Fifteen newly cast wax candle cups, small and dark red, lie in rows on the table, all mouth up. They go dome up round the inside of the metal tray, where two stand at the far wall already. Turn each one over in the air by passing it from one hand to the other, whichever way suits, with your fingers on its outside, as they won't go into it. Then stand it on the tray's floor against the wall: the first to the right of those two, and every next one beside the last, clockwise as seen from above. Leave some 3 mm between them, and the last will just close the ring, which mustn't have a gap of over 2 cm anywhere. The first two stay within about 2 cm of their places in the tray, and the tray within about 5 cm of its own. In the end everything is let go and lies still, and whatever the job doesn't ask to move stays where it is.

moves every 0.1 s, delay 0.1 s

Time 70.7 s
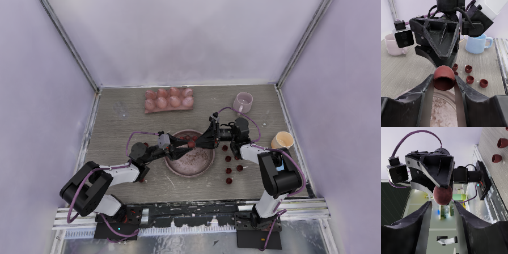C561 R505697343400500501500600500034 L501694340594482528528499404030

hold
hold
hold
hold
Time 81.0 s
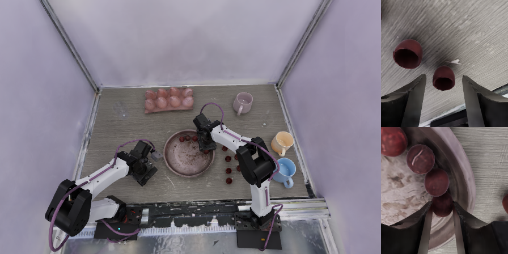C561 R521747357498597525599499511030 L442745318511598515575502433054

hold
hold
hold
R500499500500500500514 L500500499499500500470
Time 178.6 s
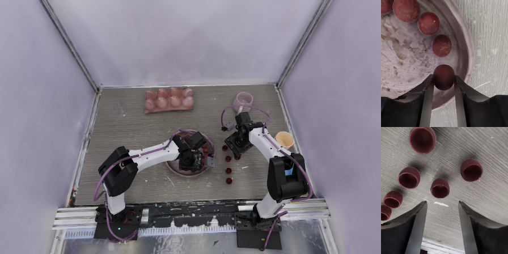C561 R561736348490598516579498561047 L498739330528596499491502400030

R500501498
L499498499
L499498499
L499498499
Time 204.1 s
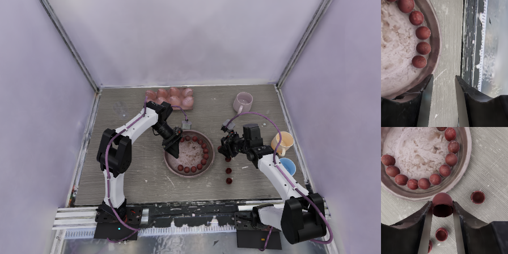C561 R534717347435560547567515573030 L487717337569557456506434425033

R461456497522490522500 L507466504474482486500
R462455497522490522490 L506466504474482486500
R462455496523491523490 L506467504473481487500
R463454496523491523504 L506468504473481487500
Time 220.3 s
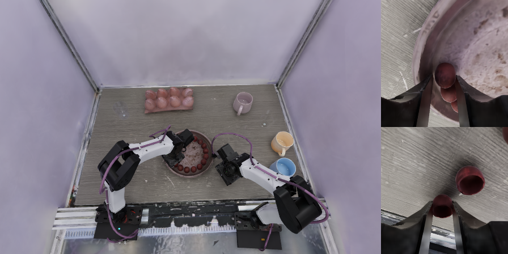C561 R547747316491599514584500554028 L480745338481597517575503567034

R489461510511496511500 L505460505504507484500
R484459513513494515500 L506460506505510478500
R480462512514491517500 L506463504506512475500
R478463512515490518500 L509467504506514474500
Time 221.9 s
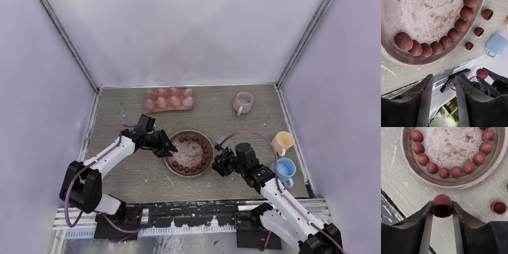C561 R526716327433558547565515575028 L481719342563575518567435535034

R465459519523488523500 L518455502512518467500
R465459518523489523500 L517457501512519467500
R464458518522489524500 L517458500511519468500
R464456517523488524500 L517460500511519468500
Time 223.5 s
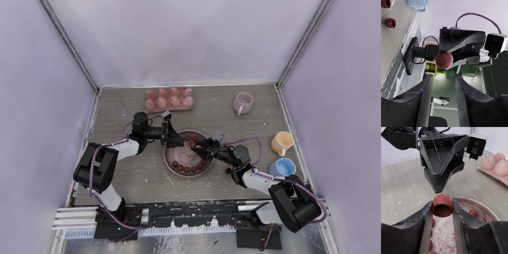C561 R502698342409490540540504591028 L493699345600507497507400507034

R492482494508496506500 L503484491507506494500
R493483493506496505500 L502485491506505496500
R494486493505496504500 L501488492505504496500
R494489494504496503500 L502489492505504497500
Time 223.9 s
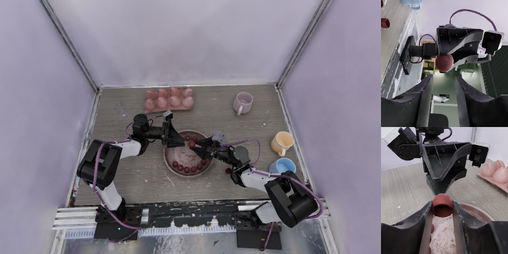C561 R501696342409486539539502592028 L494698345600503495503400505034

R494491495503497502500 L501491493505503497500
R496494497502498501500 L501495496503502499500
R498496500 L500496498
R499497501 L500498500
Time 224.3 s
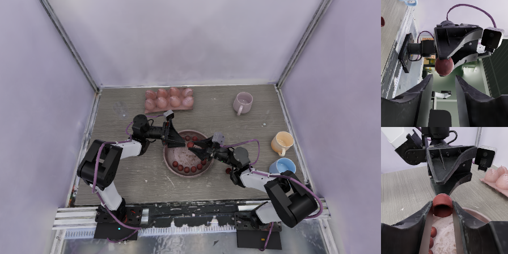C561 R500694340408483535536500593028 L495696343600501491501400502034

R500498502 L500498500
R500498502 L500498501
R500498502 L500498501
R500498502 L500498501
R500498502 L500498501
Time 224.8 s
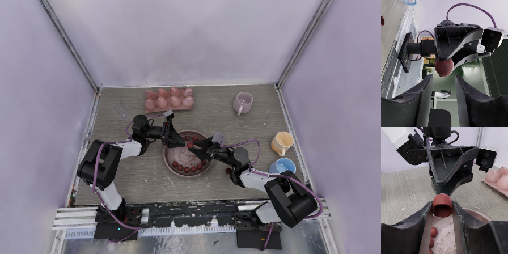C561 R500694340408483535535500594028 L495696343600501491501400502034

R500498502
hold
hold
hold
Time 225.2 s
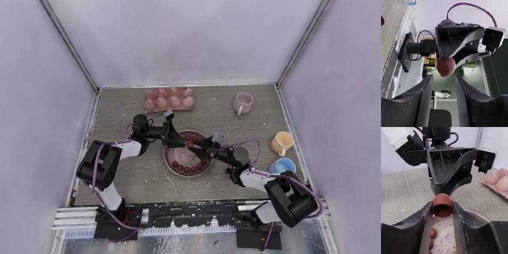C561 R499693340408482535535499594028 L494696343600501491501400502034

hold
hold
hold
hold
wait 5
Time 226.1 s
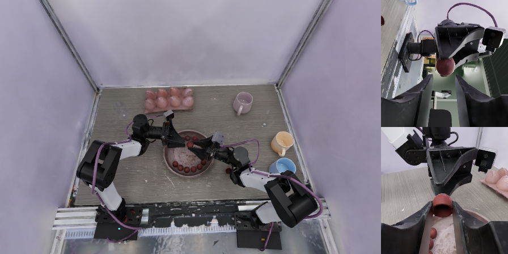C561 R499694340408483535535500594028 L494696343600501491501400502034

hold
hold
L504500499500500499515
L508500497500501499515
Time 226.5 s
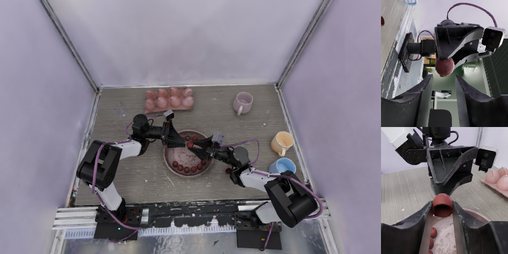C561 R499694340408483535535500594028 L495696343600501491501400502036

L510501495500501499511
L509502496
L509503497
L508503499
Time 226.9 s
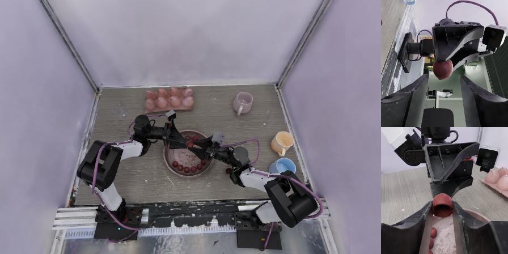C561 R499694340408483535535500594028 L497695341600500490500400499049

L510503498
L511504497
L508504498
L505504500
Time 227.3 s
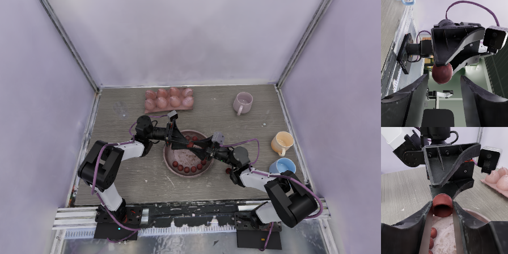C561 R499694340408483535535500594028 L499695340599500490500400499049

L503504501
L502504501
L502504501
L502504501
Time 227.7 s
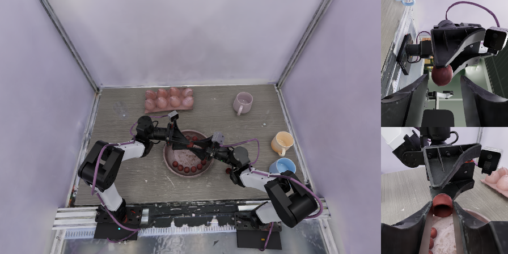C561 R499694340408483535535500594028 L500695340600500490500400499049

L502504501
L502504500
L501504500
L500502500
hold
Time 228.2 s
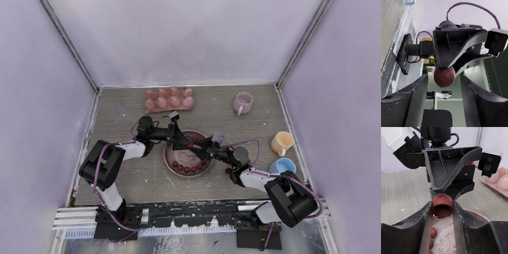C561 R499694340408483535536500593028 L500696341600501490501400501049

hold
hold
L500501500500500501475
L500501500500500501475
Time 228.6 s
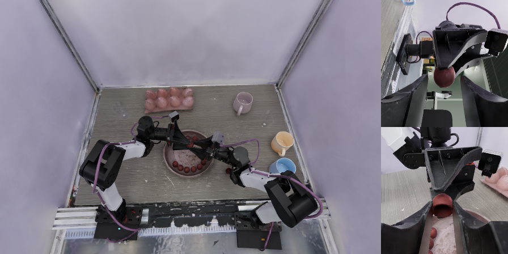C561 R499694340408483535536500593028 L500696341600500490500400501045

L500501500500500501482
hold
hold
hold
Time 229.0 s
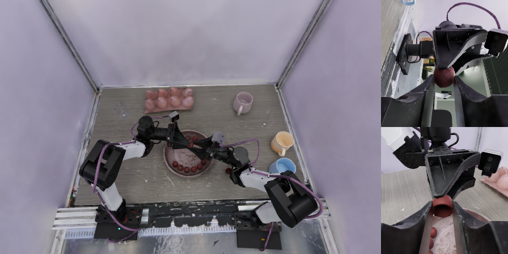C561 R499694340408483535536500593028 L500696341600501490501400501028

L499500499500500500506
hold
R500498499
R500498499
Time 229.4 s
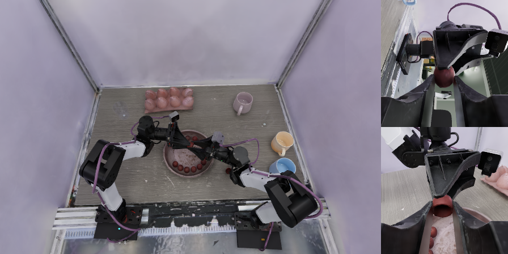C561 R499694340408483536536501593028 L500696341600501490501400502028

R500498499
R500498499
R500498499
R500498499
R500498499
R500498499
R500498499
R499498499
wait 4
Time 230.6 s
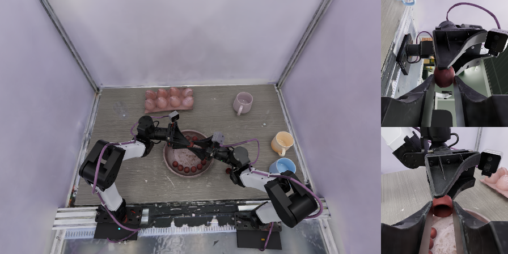C561 R499694340408483535536500593028 L500695341600501490501400501028

hold
R501501500500500500527 L499502500
R502501499500500500527 L498502501
R508503497497501498521 L494502503500499503500
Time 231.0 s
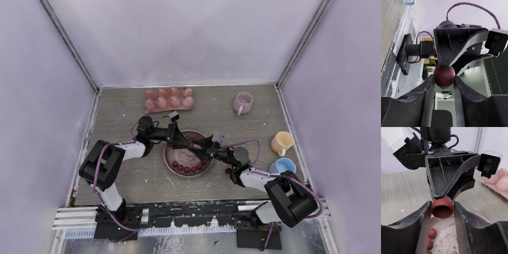C561 R499693340408481535536499593043 L500696341600501490501400501028

R513508495494502494500 L491502505500498506500
R522515493488504488500 L485505507501496513500
R529525492482506482500 L480507509501493519500
R532541492476508477500 L479512511501492524500
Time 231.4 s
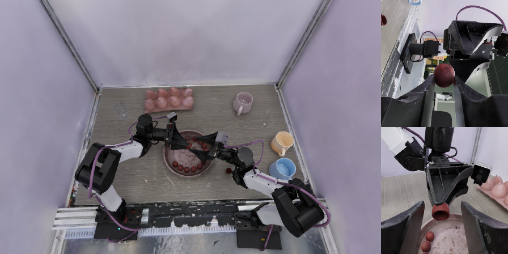C561 R503686338409480536537495593055 L497697341600507493507400502028

R531554492471508474500 L480518510501491526500
R530562493468508472500 L480529507499491529500
R531562493468508472500 L480534503497491530500
R533561492468509472500 L480533502498492530500
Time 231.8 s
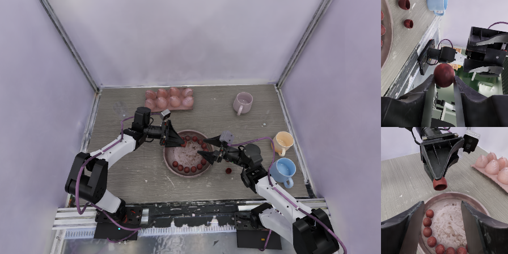C561 R511690337410501543543499590055 L492701344596529503529404502028

R535560489469510472500 L481528503500492529500
R536558488470510473500 L483524504501492528500
R537557486471510473500 L484521504502491528500
R538555484472509473500 L486520505503491527500
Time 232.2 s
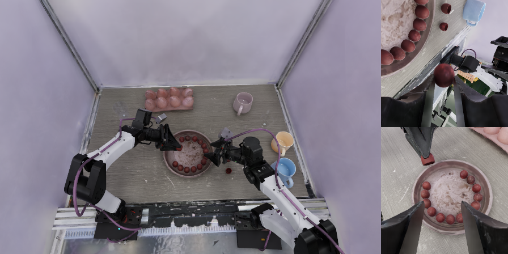C561 R519699337417528548552506585055 L486711345583555510554417509028

R538553483473509473500 L488520504503492527500
R537553483473509473500 L489519505503492527500
R538553482473509473500 L489519506503491527500
R538551481473509474500 L490520507503490527500
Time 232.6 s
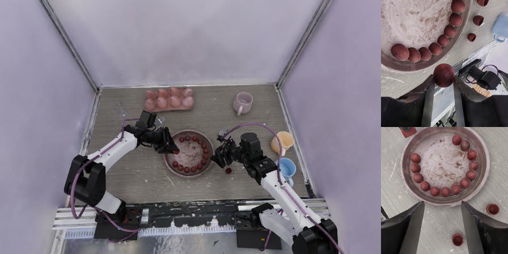C561 R527708336429553547560508580055 L483719344565575515574434513028

R538548480474509474500 L490521507502489527500
R538547480474509474500 L490523508501488527500
R537545479475509474500 L491525509500487527500
R535544479475509474500 L491527508499487527500
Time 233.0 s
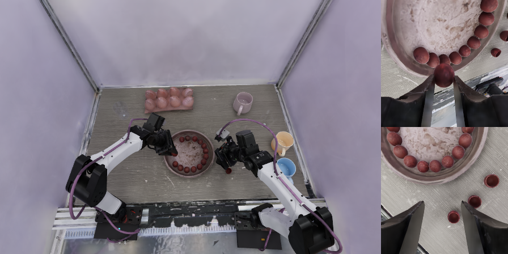C561 R535719335446573542568508573055 L480726344543588522587454517028

R532540478477508476500 L491525507499487526500
R527532479480506480500 L492517507500489521500
R522527479481505482500 L493513507501489519500
R518523479482505483500 L494510506501490517500
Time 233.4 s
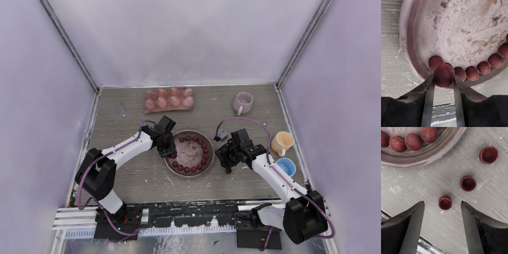C561 R542728335464587534574504567055 L479733344520595523594474524028

R516521480483505484500 L496510505500491516500
R515520478483505486500 L497509504500492515500
R514515478486505489500 L496506503499494511500
R512514479486505490500 L496505503500494510500
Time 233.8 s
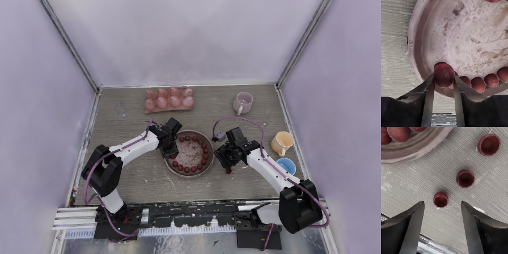C561 R544732335475593528576501564055 L478736345507597525595486529028

R511514479486504489500 L497505503500494510500
R510516479485504488500 L498506503500494511500
R511516478484505488500 L499507502499494512500
R511512478486504490500 L498505502499495509500
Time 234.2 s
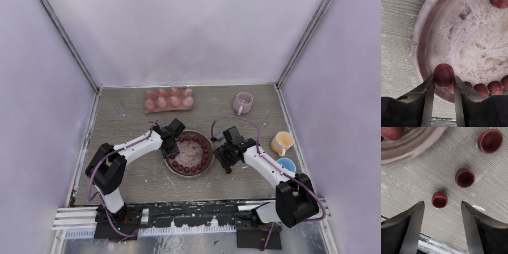C561 R544735335481595525578500563055 L477738345499597525594493532028

R511508478488504492500 L497502502499496507500
R511506478489503493500 L497500502499497505500
R510505478490502494500 L498499502499497504500
R509505478490502494500 L499499502500497504500
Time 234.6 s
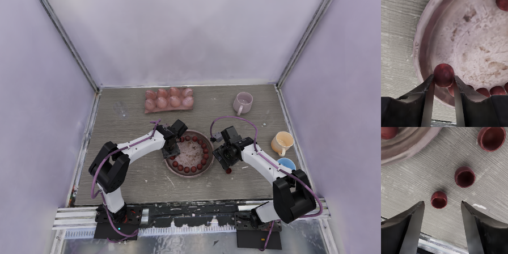C561 R545736335484596523579499561055 L477739345494597525594497534028

R509505479490501494500 L499500502500498503500
R508505480490501495500 L500500502500498503500
R508504483492501496500 L499501500
R506503487494501497500
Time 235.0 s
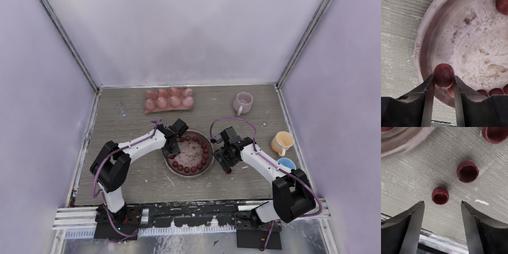C561 R546737332487597519580499561055 L477739346492596525593499536028

R504501491496500498500
R502501495
R501501498
hold
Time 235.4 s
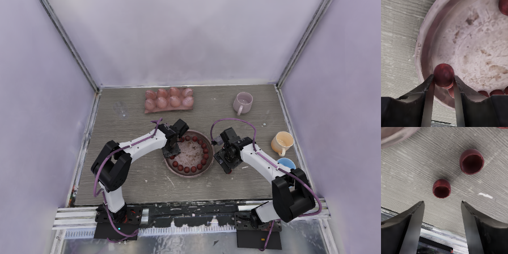C561 R547737329490598514580500560055 L476739346490596524593500536028

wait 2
R499506501 L501505500
R498512501 L501510500
R498517501 L501513500
R498519500 L500516500
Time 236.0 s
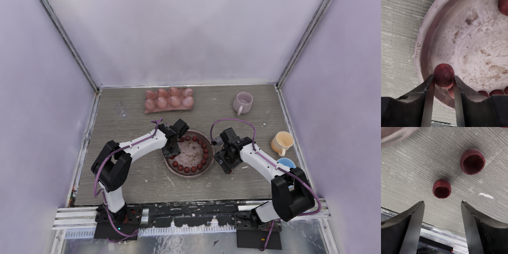C561 R547738329490599514580500560055 L477739346491596525593500536028

R500518498 L499516498
R500516499 L497517497
R500515500 L497516497
R500516499 L497516497
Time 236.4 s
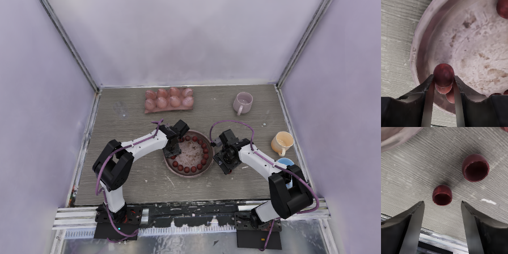C561 R547742330490598514580500560055 L477741347491596525593499536028

R501516498 L497516497
R501516498 L497517496
R500512499 L497514496
R500510499 L496512496
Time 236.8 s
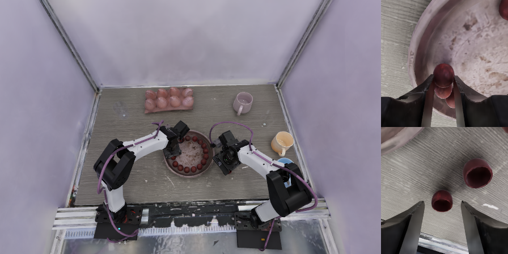C561 R547744330490598514580500560055 L477744347491596525593499536028

R501508498 L497509496
R501507497 L496509496
R501507497 L496509496
R501507496 L496509495
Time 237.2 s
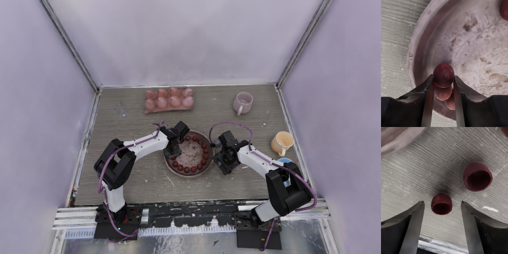C561 R547745330489598515580500560055 L478744347491596526593499536028

R501505497 L496507496
R501503499 L498504498
hold
hold
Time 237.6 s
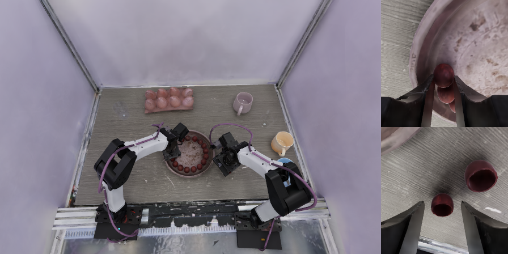C561 R547747329490598514580500560055 L476746346491596525593500536028

hold
hold
hold
R500500499500500500468 L500500499500500501514
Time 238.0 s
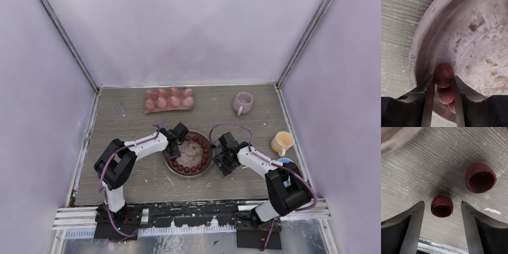C561 R547747329489598515580500560055 L477746346491596525593500536028

R500500499500500500468 L500500499500500501505
R500500499500500500477
R500499500500500500493 L500500500500500500494
R500499500500500500493
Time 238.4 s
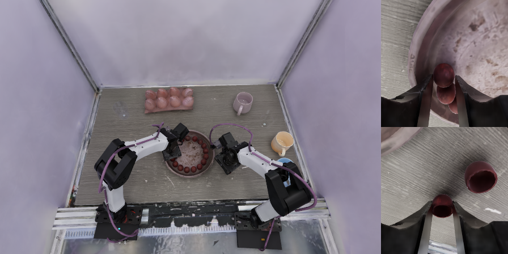C561 R547747329489598515580500560030 L477746346491596525593500536033

R500499500500500500493
hold
L500495501
L501491502
R500492500 L501480501
R500485500 L501470502
R498476501502499503490 L503463503501501496500
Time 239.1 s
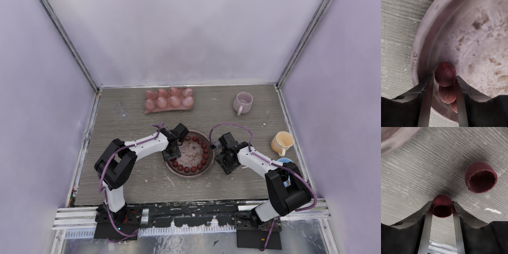C561 R547747329489598514580500560030 L476746345489597523593502536032

R495466502505497506490 L504461504502503491500
R488458507511496512504 L504459503502505484500
R482455509515494517500 L507457503501508477500
R478457509516492521490 L506460502501510473500
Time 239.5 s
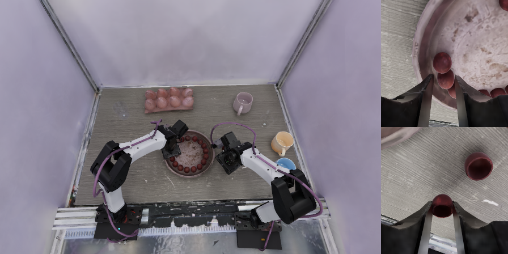C561 R546740329485597519579500561030 L477738345495597524594496535032

R476462507515491522490 L507464500500512471500
R475467507515491522504 L511467499500514470500
R473470507515491522500 L515465499501516469500
R471469509517490523490 L517463500502516468500
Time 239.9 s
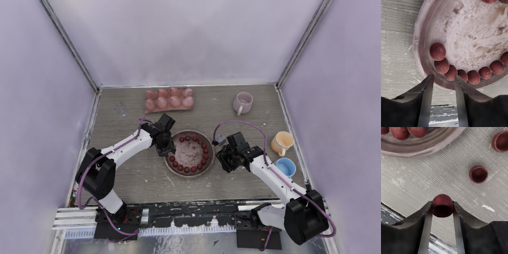C561 R540729330466589531574506567030 L476731346518596523592475531032

R470466511518490524490 L518461499503516468500
R468464513519490524504 L518460499504516467500
R467463514520490524500 L518459499504516466500
R466462514520490525490 L518458499505516466500
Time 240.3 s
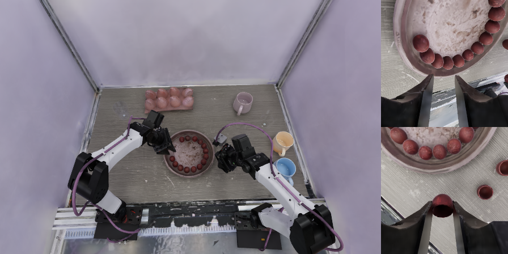C561 R533722330447576538567510573030 L478724346543588519585453524032

R466462514520491525490 L518456498505516466500
R465460514521491526504 L518455497506516465500
R464458514521491527500 L518453496506516465500
R463456513521491527490 L518453495507516465500
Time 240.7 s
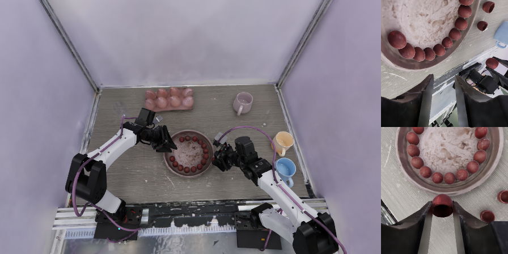C561 R526716333431558544560511579030 L481718346565574514572433519032

R462453513522490527490 L518451495507516464500
R461451512522490527504 L518452494507516464500
R461451511523489527500 L517453493507516464500
R461453511522489527490 L518455492506515464500
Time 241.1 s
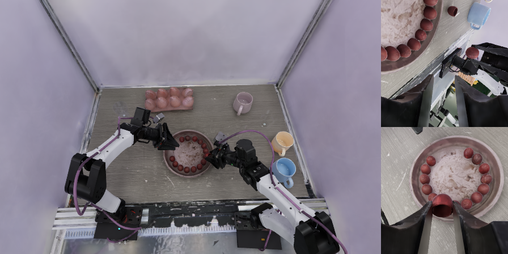C561 R517709335419535546552510585030 L485710346584554509553416512032

R462455510522490527490 L518457492505515464500
R467457508521491525504 L516463492504514467500
R473458506520492523500 L514467493505514471500
R480459504519493520490 L511470493506512476500
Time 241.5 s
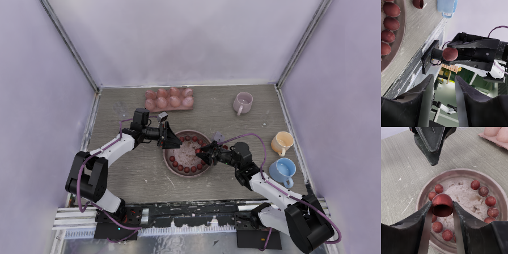C561 R507705338411513543544509589030 L490704345595530503529405509032

R484462502517494517490 L508472493507511480500
R489468499514495513504 L505475491507510484500
R490473498512495512500 L504478491507510486500
R490479498510496511490 L503482490506509487500
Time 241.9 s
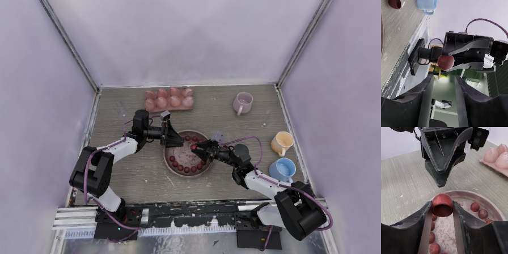C561 R503699340409496540540504591030 L493700346599514500514401508032

R489483499509496510490 L504485489506509487500
R490485498508496509504 L504487488506509488500
R494483498508497508500 L502486489507508491500
R496483498507497507490 L499485490508507493500
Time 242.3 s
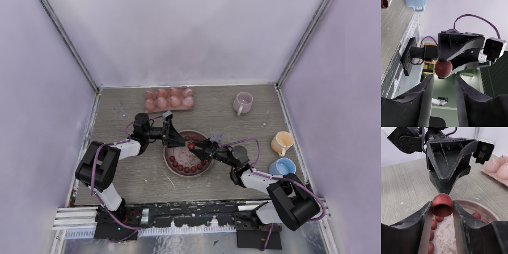C561 R500698340408489538538502592030 L495699345600505497506401508032

R497485497505498505490 L497486491508506495500
R498488497504498504504 L497490491507505496500
R498490497503498503500 L497493492506505497500
R498490497503498503490 L498496493505504498500
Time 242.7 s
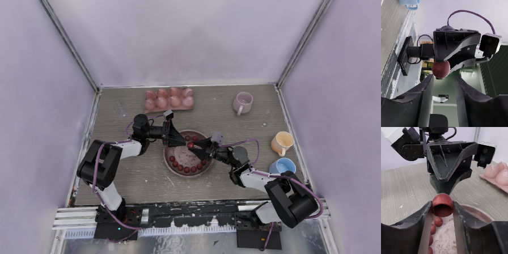C561 R500696341408486537537501593030 L495696345600502495502400505032

R498492498502498503490 L498498496503503499500
R499495499501499502504 L499500498
R499497499
R499499500500500500490
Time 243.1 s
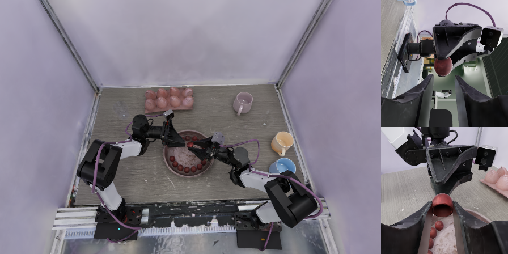C561 R499694340408482535536500593030 L495695343600500491500400501032

hold
R500500501500500500504
hold
R500500501500500500490
